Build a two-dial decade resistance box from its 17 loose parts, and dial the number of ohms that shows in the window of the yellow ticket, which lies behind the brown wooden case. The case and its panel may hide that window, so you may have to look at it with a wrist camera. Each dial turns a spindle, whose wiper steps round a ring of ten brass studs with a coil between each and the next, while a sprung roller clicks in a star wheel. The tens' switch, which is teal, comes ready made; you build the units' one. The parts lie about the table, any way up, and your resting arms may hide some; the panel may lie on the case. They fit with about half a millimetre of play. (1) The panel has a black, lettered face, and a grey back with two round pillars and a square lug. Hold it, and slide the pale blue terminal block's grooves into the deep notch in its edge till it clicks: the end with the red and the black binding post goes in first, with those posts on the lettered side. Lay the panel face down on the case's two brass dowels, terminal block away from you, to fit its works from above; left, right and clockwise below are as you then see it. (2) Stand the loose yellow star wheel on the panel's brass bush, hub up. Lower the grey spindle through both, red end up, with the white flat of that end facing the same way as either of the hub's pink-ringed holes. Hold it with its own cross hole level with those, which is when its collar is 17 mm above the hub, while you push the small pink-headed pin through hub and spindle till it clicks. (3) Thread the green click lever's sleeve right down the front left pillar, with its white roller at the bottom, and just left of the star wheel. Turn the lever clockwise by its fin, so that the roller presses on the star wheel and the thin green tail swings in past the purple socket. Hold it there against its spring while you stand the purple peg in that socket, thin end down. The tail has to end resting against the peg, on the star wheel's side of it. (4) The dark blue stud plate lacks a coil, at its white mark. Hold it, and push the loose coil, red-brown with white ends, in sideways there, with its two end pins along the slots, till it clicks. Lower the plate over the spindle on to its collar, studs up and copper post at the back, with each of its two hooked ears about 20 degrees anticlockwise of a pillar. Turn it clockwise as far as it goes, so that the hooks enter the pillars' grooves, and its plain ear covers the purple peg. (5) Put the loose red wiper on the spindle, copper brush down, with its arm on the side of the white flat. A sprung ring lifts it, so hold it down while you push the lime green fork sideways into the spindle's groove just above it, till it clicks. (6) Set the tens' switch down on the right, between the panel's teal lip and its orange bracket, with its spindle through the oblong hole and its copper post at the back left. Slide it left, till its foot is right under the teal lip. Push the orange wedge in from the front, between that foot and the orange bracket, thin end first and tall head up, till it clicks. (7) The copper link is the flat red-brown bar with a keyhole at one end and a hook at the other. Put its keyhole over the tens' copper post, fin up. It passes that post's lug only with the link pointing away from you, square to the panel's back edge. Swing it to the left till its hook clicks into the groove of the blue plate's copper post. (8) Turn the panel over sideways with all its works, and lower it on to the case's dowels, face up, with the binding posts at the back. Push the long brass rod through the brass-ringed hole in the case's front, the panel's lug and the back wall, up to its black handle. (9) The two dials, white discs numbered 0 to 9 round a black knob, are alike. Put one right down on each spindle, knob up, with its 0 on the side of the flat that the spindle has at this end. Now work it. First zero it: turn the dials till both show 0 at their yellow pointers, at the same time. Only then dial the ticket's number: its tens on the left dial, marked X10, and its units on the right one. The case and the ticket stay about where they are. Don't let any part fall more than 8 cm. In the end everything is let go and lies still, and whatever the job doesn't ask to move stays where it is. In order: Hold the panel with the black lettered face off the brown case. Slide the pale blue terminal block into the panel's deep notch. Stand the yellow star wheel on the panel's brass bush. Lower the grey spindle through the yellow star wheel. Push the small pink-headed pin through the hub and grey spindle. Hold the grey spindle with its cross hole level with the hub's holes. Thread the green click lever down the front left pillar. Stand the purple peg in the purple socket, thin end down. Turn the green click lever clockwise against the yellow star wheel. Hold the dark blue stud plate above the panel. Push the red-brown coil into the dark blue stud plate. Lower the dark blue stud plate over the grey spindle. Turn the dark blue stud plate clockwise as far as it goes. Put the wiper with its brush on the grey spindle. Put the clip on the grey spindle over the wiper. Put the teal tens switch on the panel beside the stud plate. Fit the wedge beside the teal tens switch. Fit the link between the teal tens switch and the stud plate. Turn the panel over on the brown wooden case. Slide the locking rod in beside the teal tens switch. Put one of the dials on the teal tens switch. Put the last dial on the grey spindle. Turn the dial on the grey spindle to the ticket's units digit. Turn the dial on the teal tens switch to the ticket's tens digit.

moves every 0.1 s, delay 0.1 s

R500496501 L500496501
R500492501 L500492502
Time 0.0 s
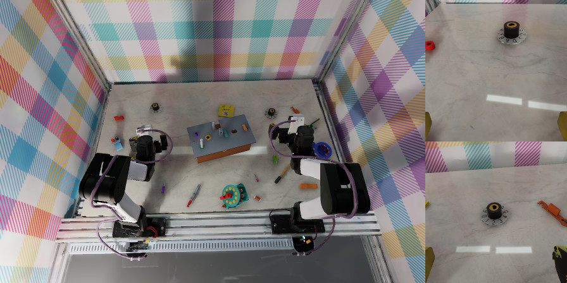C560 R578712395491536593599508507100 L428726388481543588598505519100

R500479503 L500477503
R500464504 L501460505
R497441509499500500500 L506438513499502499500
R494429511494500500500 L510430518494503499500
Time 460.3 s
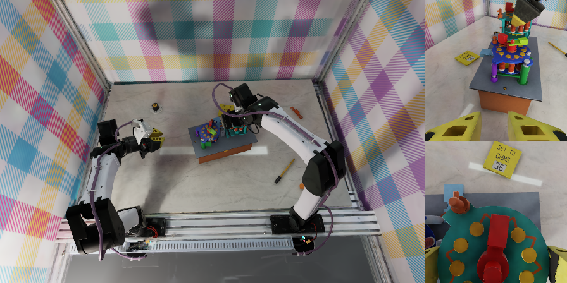C560 R525695389485586549596501528084 L454688364583531546549499413020

hold
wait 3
R499502499502499501490
R498504499503499501490
R499506499
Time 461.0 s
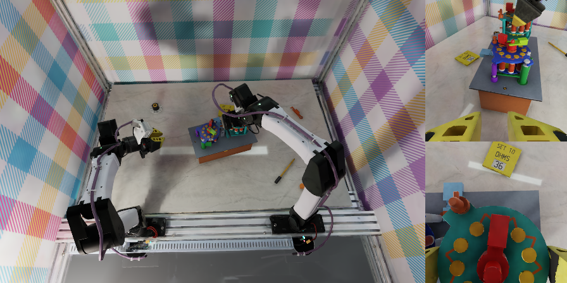C560 R525695389485586549596501528084 L454688364583531546549499413020

R498508502
R496509504503499501490
R496510504503499501490
R496509504503499501490
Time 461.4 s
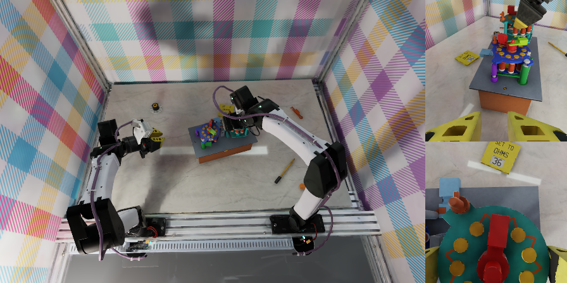C560 R526697388485586549596500528084 L454688364583531546549499413020

R496510504
R496513503
R496513503
R496514503
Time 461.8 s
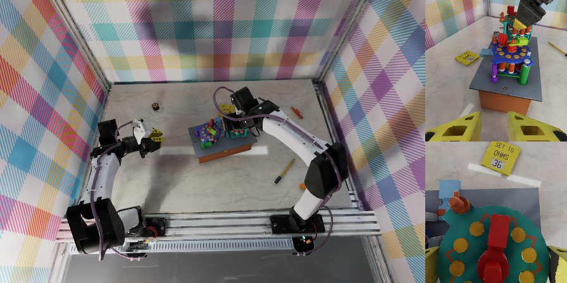C560 R526697388485585550596501528084 L454688364583531546549499413020

R497512501
R497511501
R497510501
R497510501
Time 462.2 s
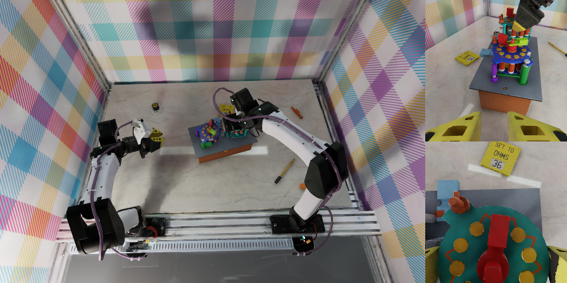C560 R526698389485585551596501528084 L454688364583531546549499413020

R497510501
R497509501
R497507501
R497505501
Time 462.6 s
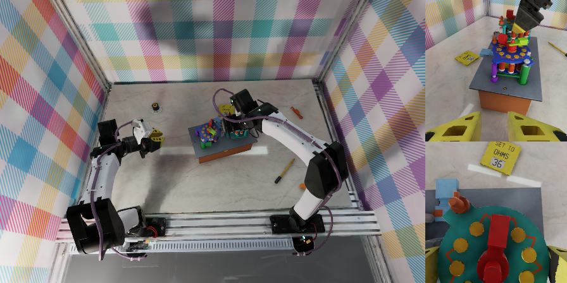C560 R526700389485585551596500528084 L454688364583531546549499413020

R497503501
R497502501
R498502500
R499503500
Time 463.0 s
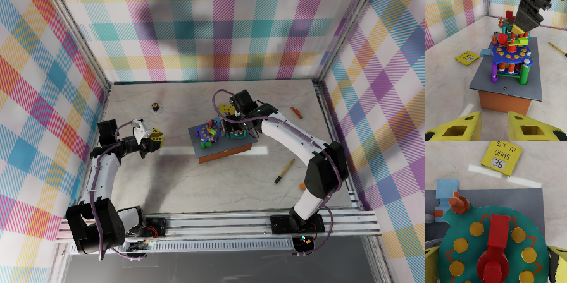C560 R526700389484584551596500529084 L454688364583531546549499413020

R499503500
R500502500
R500502500
R499502500
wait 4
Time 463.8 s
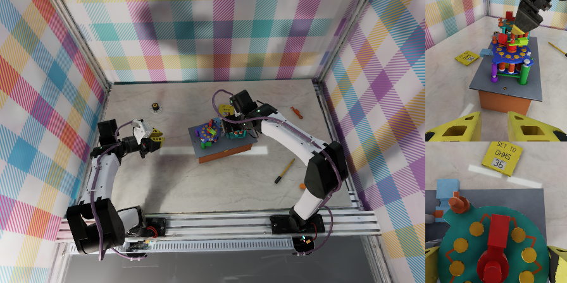C560 R525700389484584551596500529084 L454688364583531546549499413020

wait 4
R501501501
R501504502
R501506502
R501508502
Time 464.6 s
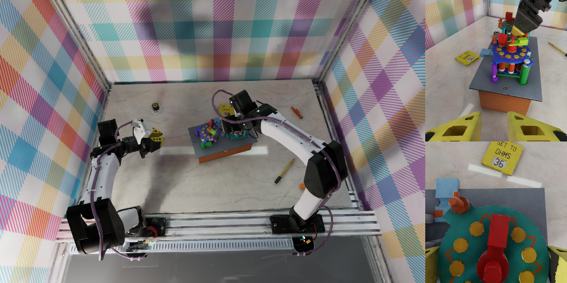C560 R525701389484584551596500529084 L454688364583531546549499413020

R502509501
R502509501
R502508501
R501507502
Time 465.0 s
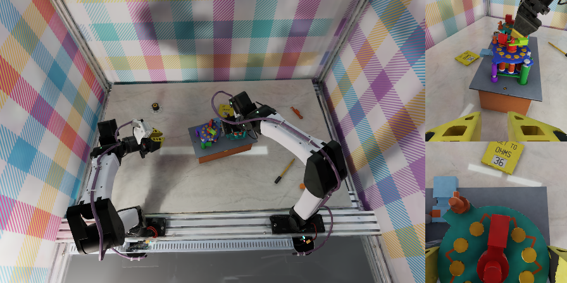C560 R525703389484585551596500529084 L454688364583531546549499413020

R501505502
R501504501
R502504501
R502504501
R502504501
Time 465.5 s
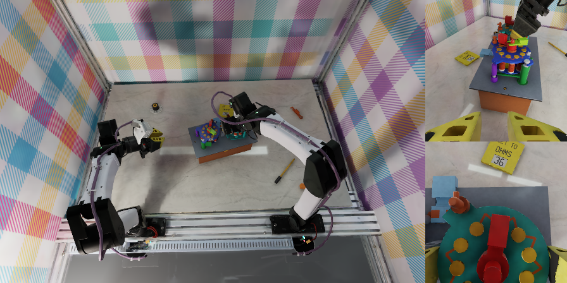C560 R525703389484585551596500529084 L454688364583531546549499413020

R502503501
R501502500
R500502500
R500502500
R500502500
R499502500
R499502500
R500502500
R500502500
R499502500
R498502499499500501490
R497502499498499502490
R494502498498499502490
R491501497498498502490
R490501496498498502490
R491501497498499503490
R490501497498499503490
R489501497498498503490
R489501497498498503490
R489501497498498503490
R489501497498498503490
R489501497498498503490
R489501497498498503490
R489501497498498503490
R489501497498498503490
R490501497498498503490
R490501497498499503490
R490501497498499503490
R491501497498499503490
R492501497498499503490
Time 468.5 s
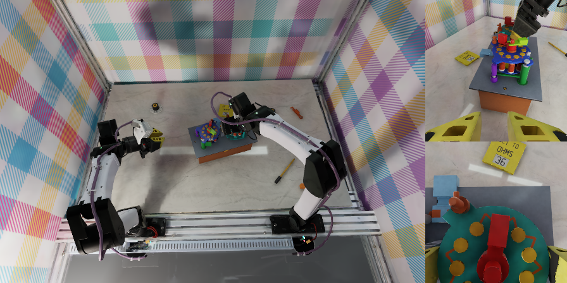C560 R524704389484585551596500530084 L454688364583531546549499413020

R494501498
R494501498
R495501498
R495501498
R495501498
R495501498
R495501498
R495501498
R495501498
R495501498
R492501497498499503490
R489501496498498504490
R489501496498498505490
R489501496498498504490
R490501496498498504490
R490501496498498504490
R490501496498498504490
R490501496498498504490
R490501496498498504490
R490501496498498504490
R490501496498498504490
R490501496498498504490
R490501496498498504490
R490501496498498504490
R490501496498498504490
R490501496498498504490
R495501498499499502490
R501501499500500500490
R500501499500500500514
R500501499500500500514
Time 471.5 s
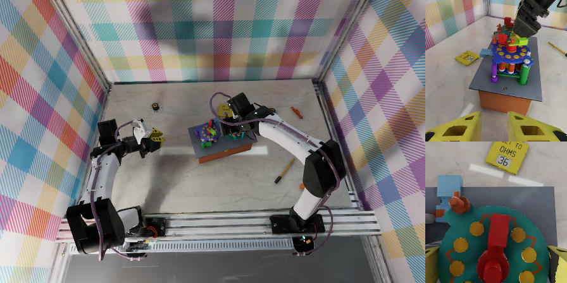C560 R524704389483584551595501530084 L454688364583531546549499413020

R500501499500500500513
R504501498
R507501499
R507501499
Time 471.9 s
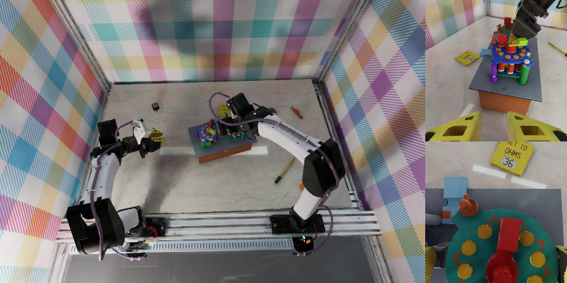C560 R522704389481584551595502531096 L454688364583531546549499413020

R506498496
R506494493
R507488490
R508482486
R510475482
R512468478
R518463475499504499488
R524459474499508499488
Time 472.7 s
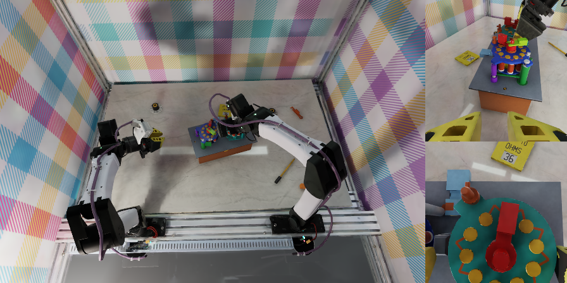C560 R522702386482585549595502531094 L454688364583531546549499413020

R534468478497516500482
R541479481495522501488
R548490484494527500482
R552497485494529499487
